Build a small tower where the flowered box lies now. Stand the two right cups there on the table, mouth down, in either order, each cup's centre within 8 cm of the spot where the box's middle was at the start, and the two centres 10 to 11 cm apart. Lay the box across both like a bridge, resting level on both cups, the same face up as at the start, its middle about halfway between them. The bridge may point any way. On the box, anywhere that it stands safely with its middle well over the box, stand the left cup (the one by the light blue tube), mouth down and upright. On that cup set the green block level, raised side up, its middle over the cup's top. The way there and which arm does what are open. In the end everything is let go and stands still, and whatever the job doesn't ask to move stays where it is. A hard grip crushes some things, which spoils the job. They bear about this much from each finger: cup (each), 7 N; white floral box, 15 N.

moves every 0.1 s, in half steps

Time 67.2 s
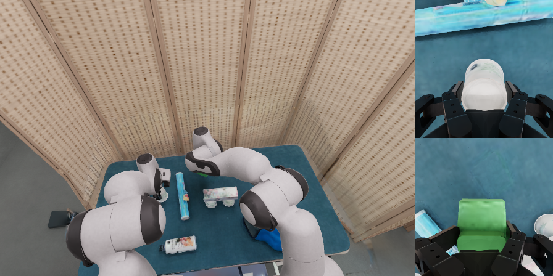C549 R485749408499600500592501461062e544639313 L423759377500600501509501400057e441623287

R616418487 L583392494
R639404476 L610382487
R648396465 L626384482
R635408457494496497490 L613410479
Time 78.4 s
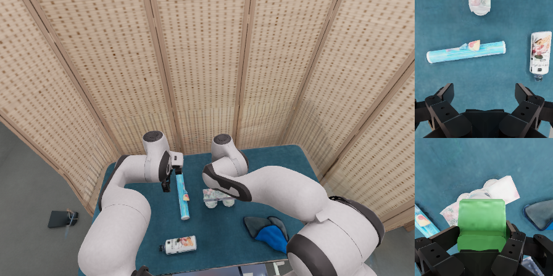C549 R508728372501600498592499462062e562618278 L445711365500600500508500400085e447617249

R494512503
R496510502
R498506500
hold
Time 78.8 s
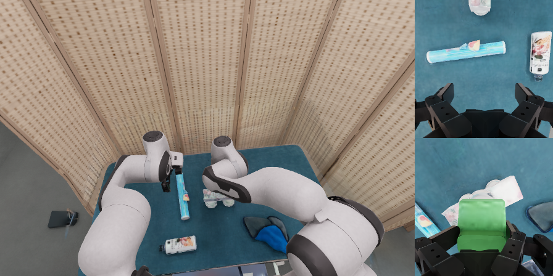C549 R507729372500600500593500462062e562618278 L445711365500600500508500400085e447617249

hold
R504498502
R504498502
R504498502 L500498504
R504498502 L500498504
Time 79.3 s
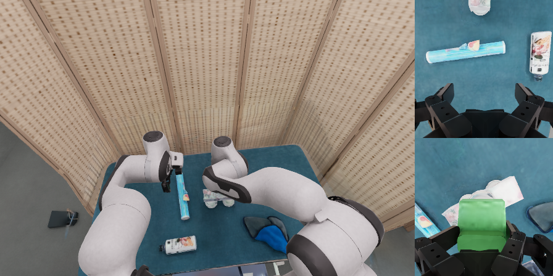C549 R507729372500600500592500462062e562618278 L445712365500600500508500400085e447617249

L500498504
L500498504
L500498504
L500498504
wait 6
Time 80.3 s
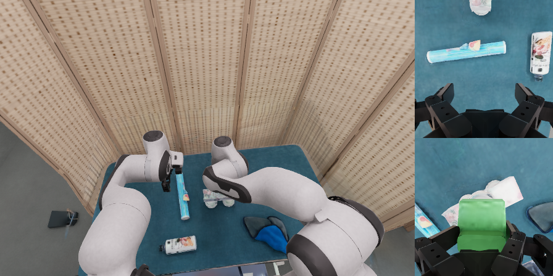C549 R507729372500600500592500462062e562618278 L445711366500600500509500400085e447617249

R500498500500500498523
R500498500500500498523
R500498500500500498522
R502498500500500498513
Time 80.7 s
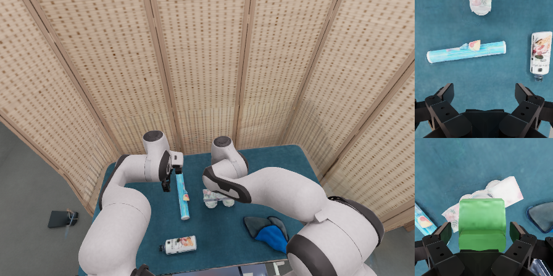C549 R507729372500600500592500462083e562618278 L445711366500600500509500400085e447617249

hold
hold
hold
hold
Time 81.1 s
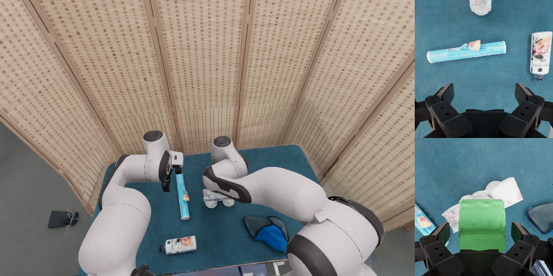C549 R507729373500600500593500462085e562618278 L445711366500600500509500400085e447617249

hold
hold
hold
hold
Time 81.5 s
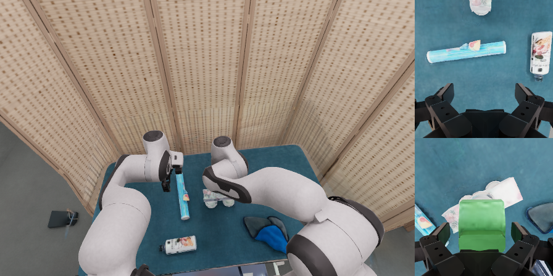C549 R507729373500600500592500462085e562618277 L445711366500600500509500400085e447617249

R500470498
R500440498
R514398501
R530368503
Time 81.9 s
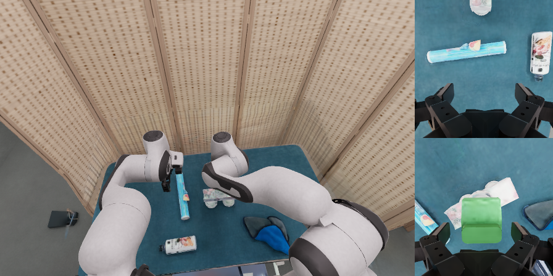C549 R508721373501600500592499461085e564618275 L445711366500600500509500400085e447617249

R554382505
R572408507
R580442506
R580464506
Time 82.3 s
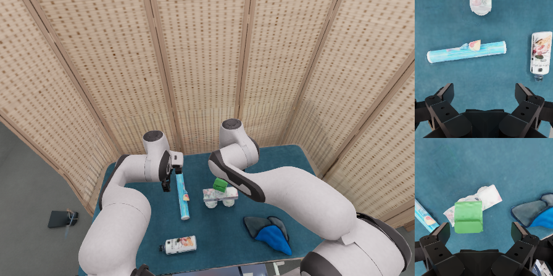C549 R517705374501600501591499460085e567617267 L445711366500600500509500400085e447617249

R576474508496496504500
R574474505498494504500
R572472505498494504500
R572470505498494502500
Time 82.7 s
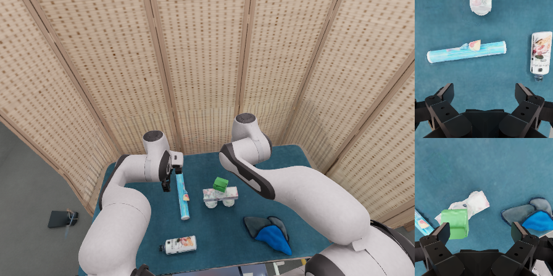C549 R529701376501600500591499459085e570617265 L445711366500600500509500400085e447617249

R572468505498494502500
R570466505500494502500
R550476505500494502500
R544478502500494502500
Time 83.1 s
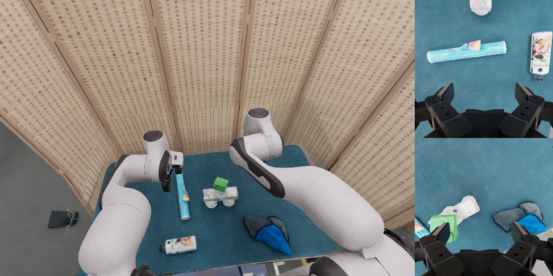C549 R539696377501600501591499459085e571617262 L445711366500600500509500400085e447617249

R538482502498494502500
R538484504498494502500
R532486503498494504500
R528488505498494504500
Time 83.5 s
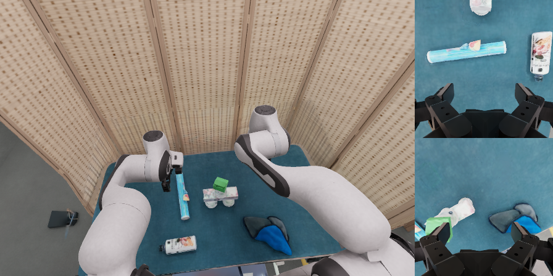C549 R544694377501600501591499459085e572617261 L445711366500600500509500400085e447617249

R524490502498494502500
R522492502498494502500
R520492502498492502500
R520492502498492504500
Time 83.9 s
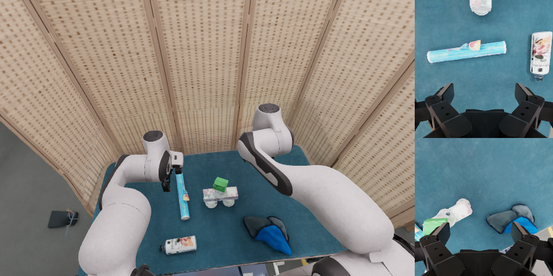C549 R547692378501600500591499459085e572617261 L445711366500600500509500400085e447617249

R520492502500494504500
R518494502500494504500
R512496501500494502500
R506498501498494502500
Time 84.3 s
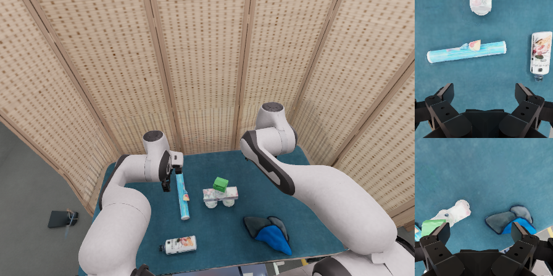C549 R549691378501600501591499459085e573617260 L445711366500600500509500400085e447617249

R504500500498494502500
R502500500498494502500
R502502500498494502500
R502502500498494502500
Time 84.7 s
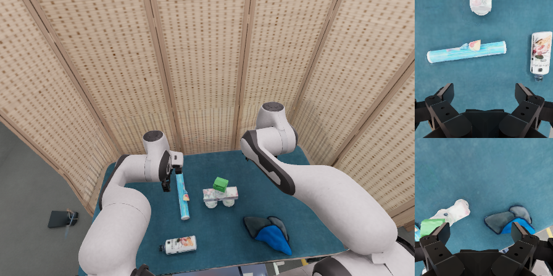C549 R549691378501600500592499460085e573617260 L445711366500600500509500400085e447617249

hold
hold
R494502501
R492502501
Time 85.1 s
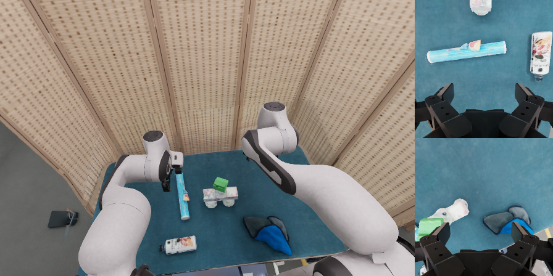C549 R550691378501600500592499462085e573617260 L445711366500600500509500400085e447617249

R492502501
R494502501
R498502502
R498500502
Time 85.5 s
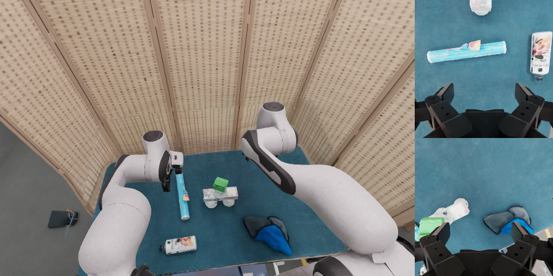C549 R549691378501600500593499462085e573617260 L445711366500600500509500400085e447617249

hold
hold
hold
hold
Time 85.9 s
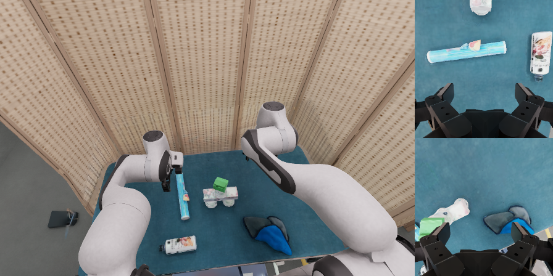C549 R549691378501600500593499462085e573617261 L445711366500600500509500400085e447617249

hold
hold
hold
hold
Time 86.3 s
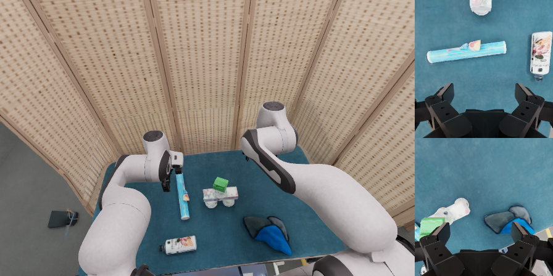C549 R549691378500600500593500462085e573617261 L445711366500600500509500400085e447617249

hold
hold
hold
hold
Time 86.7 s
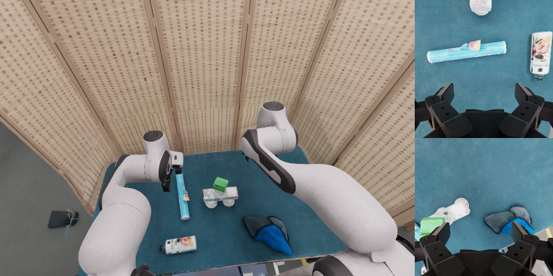C549 R549691378500600500593500462085e573617261 L445711366500600500509500400085e447617249

hold
hold
hold
hold
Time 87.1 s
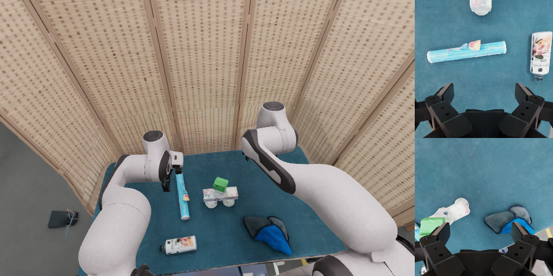C549 R549691378500600500592500462085e573617261 L445711366500600500509500400085e447617249

done
